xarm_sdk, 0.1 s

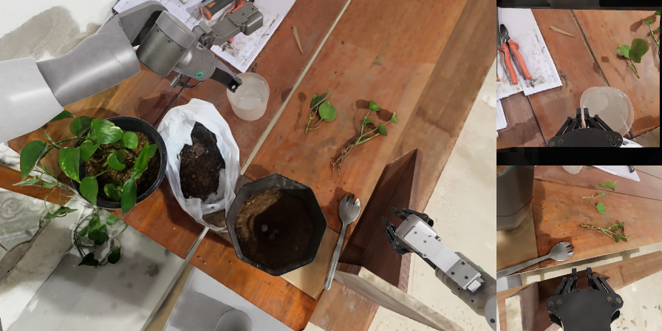R 419 -182 87, 48 56 -67, 88 -29 38, 19. L 565 229 114, 44 -23 -87, -45 -89 1, 5. Camera 218 43 751, 26 12 -96, 41 -91 0
right.set_servo_cartesian([418.8, -182.0, 86.6, 150.7, -39.5, 91.1])
right.set_gripper_position(226)
left.set_servo_cartesian([564.7, 229.2, 113.6, 179.1, -29.6, -26.4])
left.set_gripper_position(61)

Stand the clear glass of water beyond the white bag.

right.set_servo_cartesian([409.3, -170.2, 81.5, 151.9, -33.3, 106.4])
right.set_gripper_position(222)
left.set_servo_cartesian([580.7, 268.0, 119.1, 179.0, -30.2, -25.6])
left.set_gripper_position(0)
